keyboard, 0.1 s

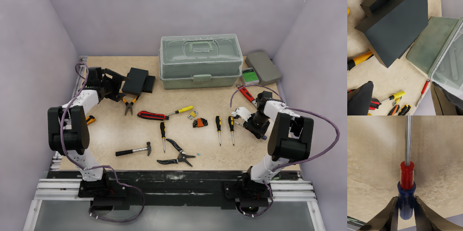R 413 941 411, 1 100 2, 55 -2 84, 20. L -229 846 621, 32 65 69, 33 -76 56, 82. Camera 975, 1 88 48, 100 -1 0

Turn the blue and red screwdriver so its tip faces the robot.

R> x20
